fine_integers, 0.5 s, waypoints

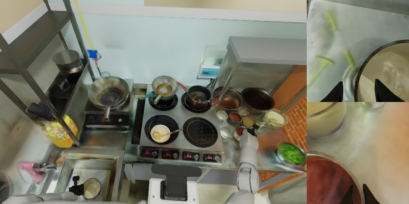R 718 -734 -79, 41 -45 -80, -71 -71 4, 11. L 225 641 -202, 52 13 -85, 23 -97 -1, 36. Camera -42 76 1209, 64 3 -77, 7 -100 2
71849,-73446,-7945,25366,-10285,8316,1108,22460,64089,-20225,-29354,-3323,-8431,3556

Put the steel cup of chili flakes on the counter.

72873,-73306,-6517,25455,-10305,8818,0,22606,63859,-20285,-29403,-3165,-8416,3592
